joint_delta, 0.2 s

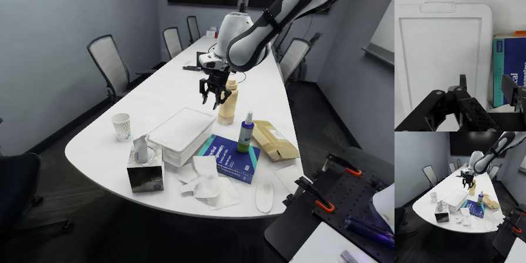R joints -19 36 22 -112 -22 156 -94, 659 52 216, 19 8 -98, -92 -34 -21, 48. Camera 131 572 597, 62 -53 -58, -63 -78 4

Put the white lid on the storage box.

R496490503492501498501499
